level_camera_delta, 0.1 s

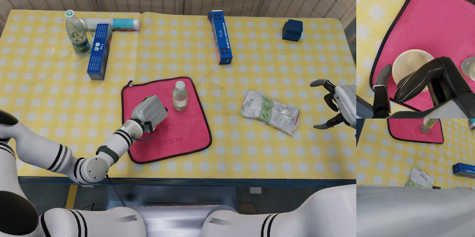R 405 627 316, -56 78 27, -9 -39 92, 104, tips -18 68 140, -23 160 135, -30 87 92, -42 91 72, -59 88 68. L -74 790 342, -14 98 16, 75 0 66, 86, tips 10 73 136, 23 147 140, 32 81 94, 39 80 74, 53 87 60. Camera 855, 3 92 40, 100 -4 0

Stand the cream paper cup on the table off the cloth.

L499501500500500500491t500502499i500498500
